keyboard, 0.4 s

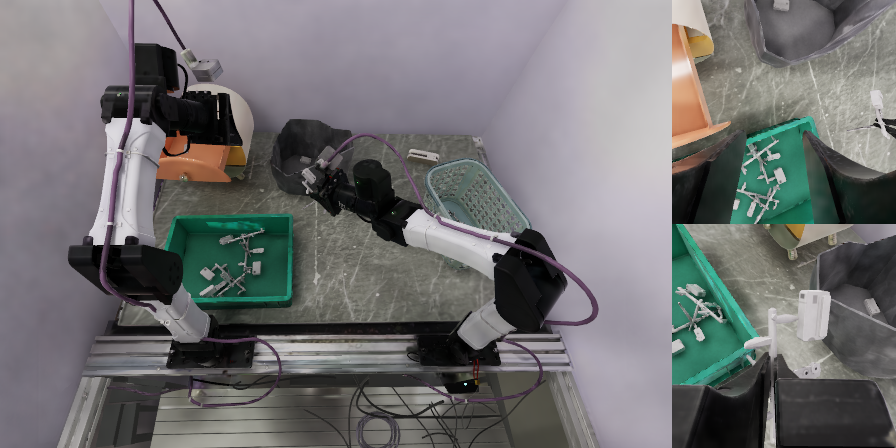R -28 632 462, -80 29 53, 53 -8 84, 6. L -221 519 526, 36 68 64, 93 -24 -27, 49. Camera 852, 3 86 51, 100 -4 0

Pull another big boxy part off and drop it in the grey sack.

R> d2 f1 w2 x5 L> d86 f29 s11 k19 e1 l15
